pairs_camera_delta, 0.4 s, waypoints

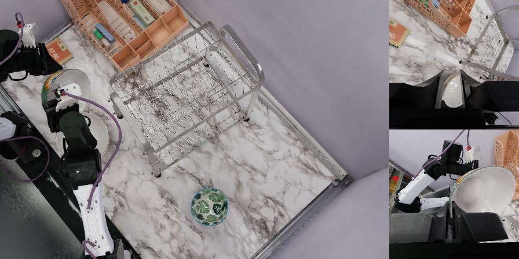R -392 -65 1187, -62 -68 38, 75 -40 53, 5. L -453 -207 1450, 60 -28 75, 79 13 -59, 35. Camera 1592, 0 -25 -97

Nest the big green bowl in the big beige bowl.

R: position x=-19 y=+27 z=+70 rotation rx=-5.5 ry=+13.7 rz=-9.5 grip=-5 | L: position x=+0 y=+0 z=+0 rotation rx=+0.0 ry=+0.0 rz=+0.1 grip=+1
